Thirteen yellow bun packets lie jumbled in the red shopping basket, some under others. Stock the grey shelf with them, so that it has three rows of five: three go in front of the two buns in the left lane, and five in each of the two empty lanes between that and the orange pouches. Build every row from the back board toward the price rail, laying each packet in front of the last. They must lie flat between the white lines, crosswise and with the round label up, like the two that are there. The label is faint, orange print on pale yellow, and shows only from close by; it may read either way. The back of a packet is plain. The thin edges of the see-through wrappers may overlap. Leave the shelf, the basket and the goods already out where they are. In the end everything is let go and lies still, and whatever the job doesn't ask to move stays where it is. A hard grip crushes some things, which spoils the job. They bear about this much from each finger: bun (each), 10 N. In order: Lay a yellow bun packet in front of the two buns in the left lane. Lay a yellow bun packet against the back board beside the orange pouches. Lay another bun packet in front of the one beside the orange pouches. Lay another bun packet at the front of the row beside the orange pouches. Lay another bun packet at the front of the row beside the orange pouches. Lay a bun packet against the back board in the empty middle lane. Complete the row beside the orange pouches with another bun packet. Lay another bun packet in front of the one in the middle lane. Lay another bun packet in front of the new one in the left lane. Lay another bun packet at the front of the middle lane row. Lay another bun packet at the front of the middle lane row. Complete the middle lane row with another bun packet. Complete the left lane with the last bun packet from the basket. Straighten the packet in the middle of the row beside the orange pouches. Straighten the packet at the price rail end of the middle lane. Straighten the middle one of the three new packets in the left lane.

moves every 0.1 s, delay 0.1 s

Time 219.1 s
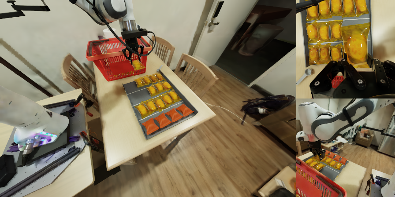C553 R479595394513596474408503461052e393481335

R520576454498500499500
R521578455497500499500
R519575464497500499500
R516572473
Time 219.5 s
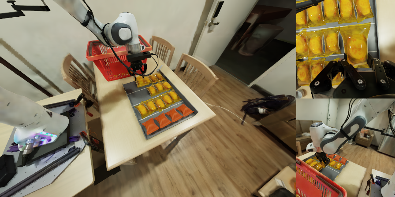C553 R484618380513595473406503465052e400485338

R511560486498498499500
R508550495498497499500
R506536501499497499500
R506527505
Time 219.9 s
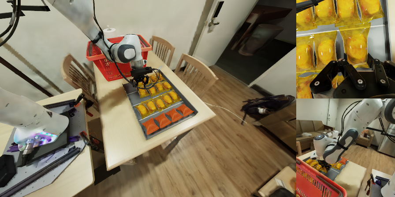C553 R486636374512595472406502465052e406493343

R509520507
R512516508
R511512507
R508509507
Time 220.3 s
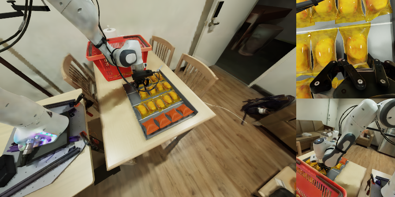C553 R488641374513595472407503465052e408497345

R505506506
R503505505
R502504505
R502505505
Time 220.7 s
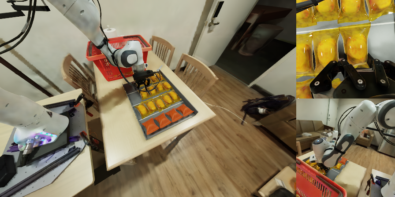C553 R489642375514595472407503465052e409498346

R501505504
R501504503
R500504503
R500503502
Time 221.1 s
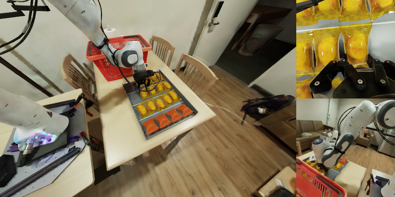C553 R489642375514595472407503464052e410498346

R500503501
R501503500
R501502499
R501502498
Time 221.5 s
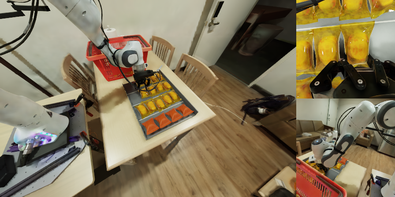C553 R489643376514595472407503464052e410499346

R501501498
R501501498
R501501498
R501501498
R501501498
R501501498
R500501497499500500511
R499501496499500500511
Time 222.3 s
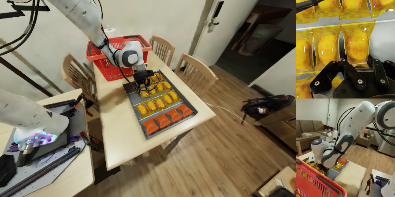C553 R489643376514595472407503464052e410499346

R498500496499500500508
R498496496
R498485499
R498475500
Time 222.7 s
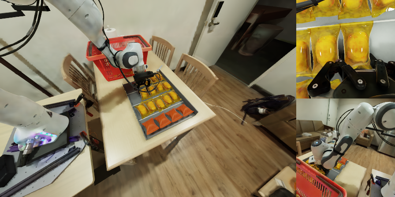C553 R489645376514595471407502464063e411500347

R495458503
R491443503
R482424511501502500524
R473412518502504500524
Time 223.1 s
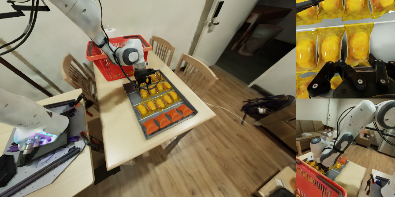C553 R491641377514595471407503464063e410499346

R462407526503506501521
R454407530504508501511
R450410532505509502500
R449414532506510502500
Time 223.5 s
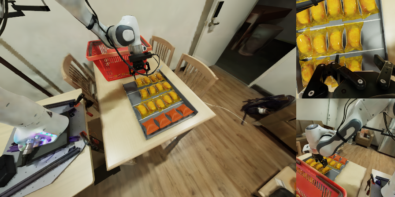C553 R487618386515595472405506468088e402488340

R449417534506510503500
R449420535506510503500
R446427540506510503500
R444434546506511504500
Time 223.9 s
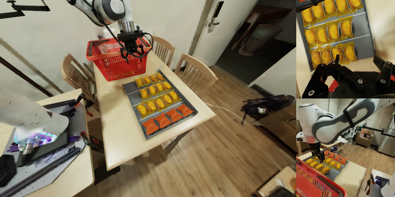C553 R475592400514596475403508478087e392480334

R439449554506511504500
R437462560506511504500
R437482564505511504500
R438498567505510504500
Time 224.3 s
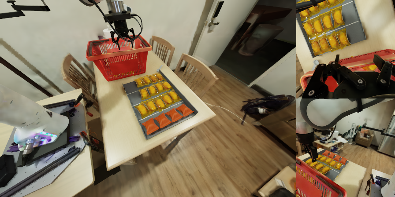C553 R462578414512597480401509488087e387478334

R446522565504511504500
R452541562504511504500
R463559553504511504500
R472570547505511504500
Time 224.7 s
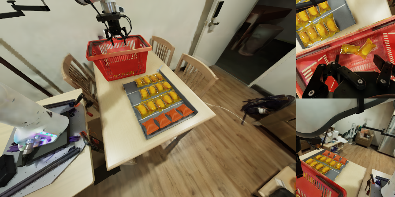C553 R444583436508598483400508500087e386483343

R479575539505510504500
R483575534505510503500
R486564529504508503500
R486554526504507503500
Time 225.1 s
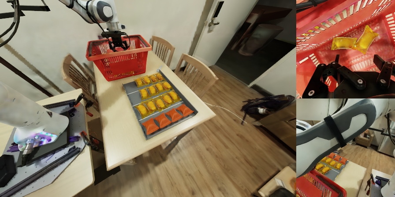C553 R439607446505599486401506511087e389494354

R488530520504505502500
R491510514503503502500
R492496509502501502500
R493489506
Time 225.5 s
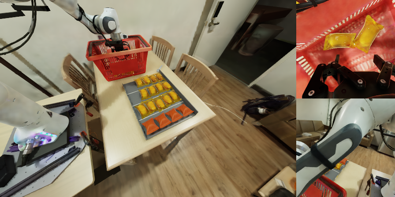C553 R438620451504599487401506515087e391501360

R492488503
R491490501
R492492499
R494493496
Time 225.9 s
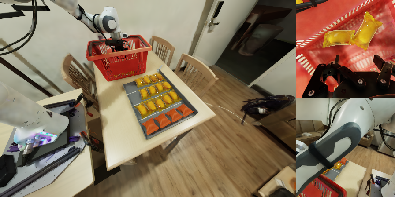C553 R437619453503599489401504517087e391502361

R497494495
R499495494
R500497494
R500500495
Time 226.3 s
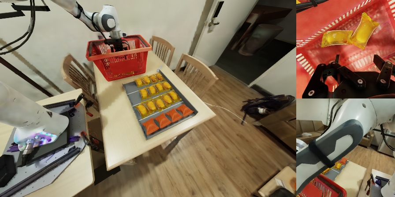C553 R436618453502599489401504516087e390501360

R500501496
R499502497
hold
hold
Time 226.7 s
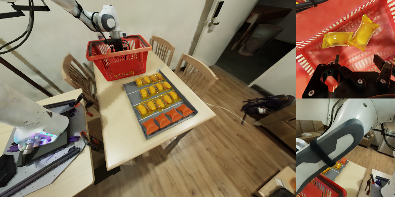C553 R436618452502599488401503516087e390500360

hold
R501500502
R501500502
R501500502
R501501502
R501501502
hold
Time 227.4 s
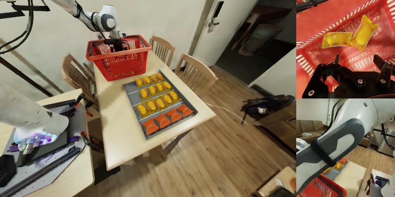C553 R436617452502599488401503515087e390500360

hold
hold
R500502498499504499460
R500503496497507499460
